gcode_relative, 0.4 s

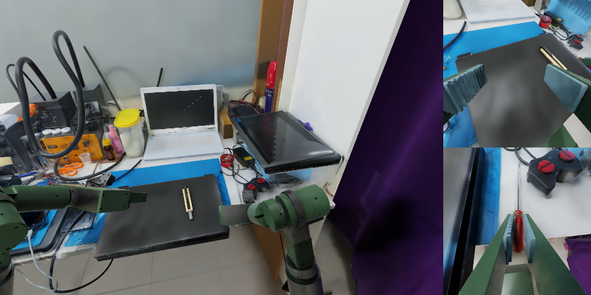R 531 -159 21, 66 -7 -75, -10 -99 0, 13. L 578 148 103, 59 -48 -65, -50 -85 17, 78. Base. Head -12 33. Camera 133 -12 510, 83 -17 -54, -20 -98 -1

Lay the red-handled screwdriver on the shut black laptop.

T1 G91 G1 X-11.3 Y1.5 Z17.6 A-0.2 B0.5 C0.0 S0.0
T2 G91 G1 X0.0 Y0.0 Z0.0 A0.0 B0.0 C0.0 S78.0
M100 (base) 0.0 0.0 -0.1
